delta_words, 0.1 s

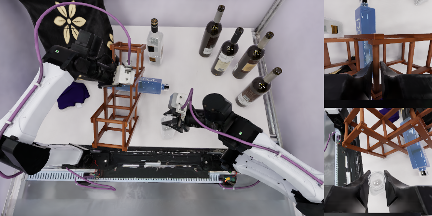R 14 593 168, -92 34 19, 21 0 98, 29. L -158 611 315, 60 80 10, -12 21 -97, 12. Camera 830, 0 94 33, 100 0 0

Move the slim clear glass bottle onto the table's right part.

R right 6 up 19 away 2 tipnear 1 cw 2 tipright 1 close 29 L right 0 close 12
